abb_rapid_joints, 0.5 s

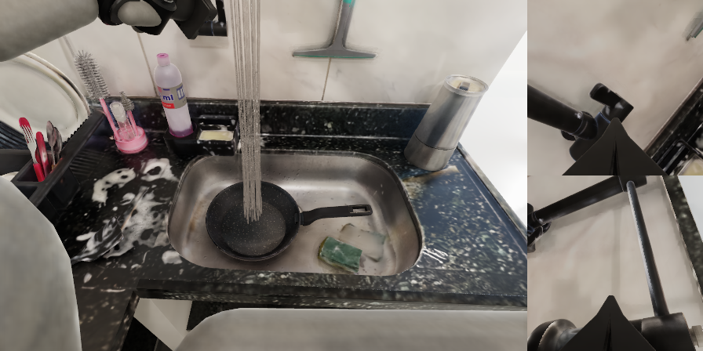R joints -74 39 -43 -102 12 17 -19, 644 20 669, 76 63 -13, 33 -21 92, 0. L joints -67 58 -48 -101 41 23 -10, 669 173 537, 86 -38 -34, -51 -62 -60, 0. Torso joints 680. Base. Camera 65 60 682, 70 0 -72, 1 -100 1
T_ROB_R: MoveAbsJ [-73.9,39.5,-43.1,-102.2,11.7,17.2,-18.9], vmax, fine, tool0;
T_ROB_R: g_MoveTo 0.0;
T_ROB_L: MoveAbsJ [-66.9,57.7,-47.5,-101.1,41.3,22.9,-10.4], vmax, fine, tool0;
T_ROB_L: g_MoveTo 0.0;
Set_torso [680.0];
Set_base [0.0,0.0,0.0];

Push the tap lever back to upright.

T_ROB_R: MoveAbsJ [-73.3,55.1,-42.7,-118.0,19.6,18.1,-16.6], vmax, fine, tool0;
T_ROB_L: MoveAbsJ [-66.8,57.6,-47.4,-101.0,41.2,23.0,-10.5], vmax, fine, tool0;
Set_base [0.3,0.0,0.1];
